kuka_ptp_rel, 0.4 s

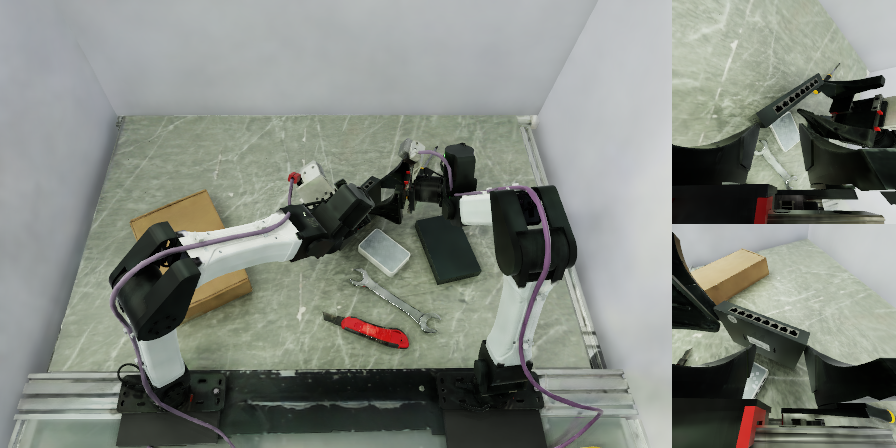R joints 7 113 56 30 -65 -19, 409 -105 100, 26 95 -19, 95 -28 -10, 77. L joints -55 103 73 -21 -35 -73, 326 -29 132, 77 -9 -63, 30 -82 49, 64. Camera -189 2 958, 52 -1 -85, -1 -100 1

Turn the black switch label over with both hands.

R: PTP_REL {A1 -0.26, A2 6.40, A3 -1.73, A4 25.41, A5 -0.25, A6 6.81}
R: GRIP(75.4)
L: PTP_REL {A1 -1.59, A2 1.81, A3 -1.81, A4 4.22, A5 -3.09, A6 1.94}
L: GRIP(62.6)
